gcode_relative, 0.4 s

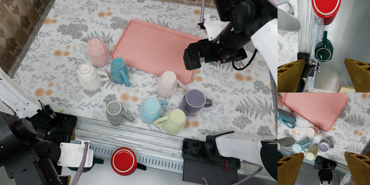R 220 -202 246, 21 9 -97, 42 -91 0, 93. L -112 136 152, 5 -15 -99, -98 -22 -2, 93. Camera -119 -67 701, 40 8 -91, 20 -98 0

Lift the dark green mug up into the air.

T2 G91 G1 X1.6 Y0.2 Z-32.0 A0.1 B0.1 C-4.8 S93.0
